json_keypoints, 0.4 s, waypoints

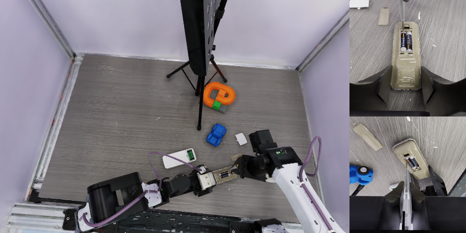R 211 -214 93, 1 7 -100, -99 14 0, 10. L 182 -137 18, 33 -90 -28, -94 -34 0, 49. Camera 61 6 892, 40 2 -92, 7 -100 1
{"right": {"points": [209.6, -221.7, 212.8, 225.9, -216.0, 93.1, 196.2, -211.9, 93.0]}, "left": {"points": [142.3, -29.0, 51.0, 149.5, -149.1, 17.9, 214.3, -125.4, 17.8]}}

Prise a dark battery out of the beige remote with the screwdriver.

{"right": {"points": [209.9, -223.9, 210.4, 220.8, -217.7, 90.7, 201.0, -214.7, 90.7]}, "left": {"points": [142.2, -28.8, 49.4, 169.4, -141.1, 14.2, 195.4, -131.3, 14.0]}}
